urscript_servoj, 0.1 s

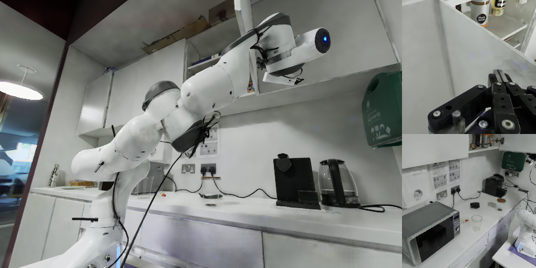R joints 71 -73 -61 -60 22 106 -61, 363 -486 1065, 67 61 43, -68 74 1, 0. Camera -365 -583 530, 83 49 26, 50 -86 2
servoj([1.2430, -1.2798, -1.0702, -1.0409, 0.3855, 1.8543, -1.0610])
rq_move(254)

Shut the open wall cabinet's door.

servoj([1.2515, -1.2584, -1.0612, -0.9753, 0.3906, 1.8145, -1.0236])
rq_move(255)
